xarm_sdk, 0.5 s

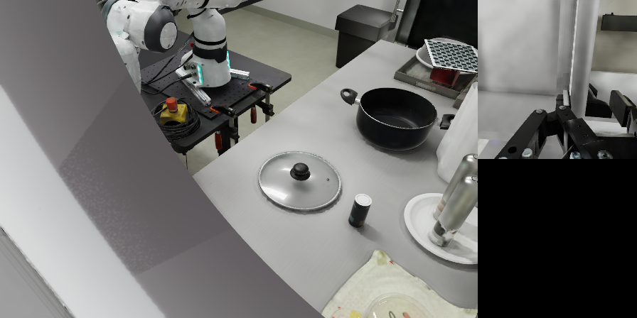R 131 -414 -237, 3 -6 -100, -2 100 -7, 45. Camera 891 -884 783, -49 57 -67, 76 65 0
arm.set_servo_cartesian([130.9, -414.1, -236.8, -176.3, 1.6, -179.0])
arm.set_gripper_position(453)

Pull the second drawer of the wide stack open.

arm.set_servo_cartesian([138.5, -400.9, -244.6, -178.0, 3.6, -179.1])
arm.set_gripper_position(442)
